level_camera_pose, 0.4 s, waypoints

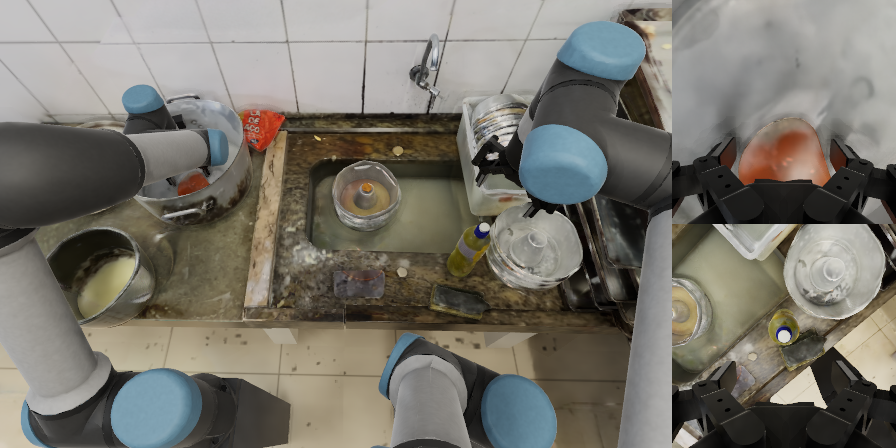R 276 558 356, 1 100 1, 72 0 -69, 85. L -427 861 625, 1 100 0, 95 -1 32, 85. Camera 885, -2 88 48, 100 2 0
R569640339501600501572500431085 L393715406501600500595499532085

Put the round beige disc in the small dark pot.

L397690407501600500595499532085
